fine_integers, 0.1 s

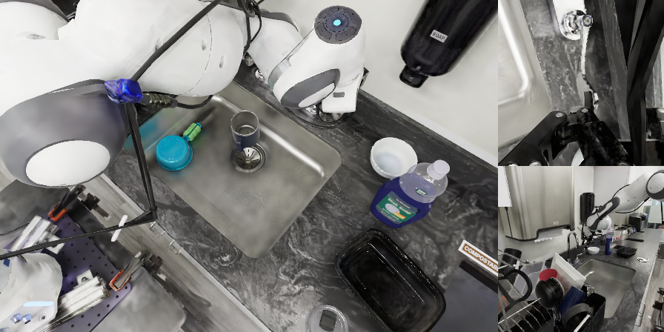R 792 -258 136, 41 -4 -91, 88 -22 41, 44. Camera 242 -416 781, 35 30 -89, 65 -76 0
79152,-25815,13590,21982,17507,4418,4366

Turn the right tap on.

79176,-25847,9734,21977,17527,4411,4396
